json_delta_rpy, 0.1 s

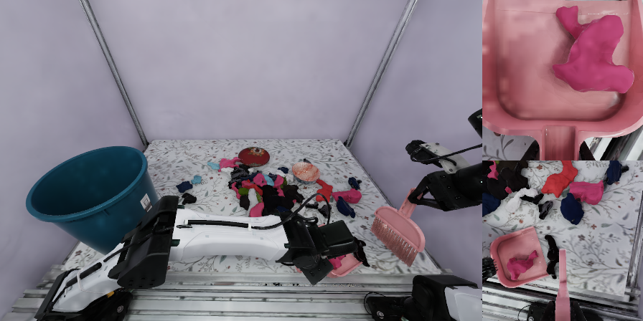R 161 -374 260, 40 11 -91, 20 -98 -3, 7. L 112 -179 39, 22 -38 -90, -87 -49 0, 26. Camera -92 8 579, 77 2 -64, 2 -100 -1

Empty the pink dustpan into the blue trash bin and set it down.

{"right": {"position": {"x": 0.1, "y": 0.5, "z": -0.4}, "grip": 0.00}, "left": {"position": {"x": -0.6, "y": 0.2, "z": 0.0}, "grip": 0.00}}
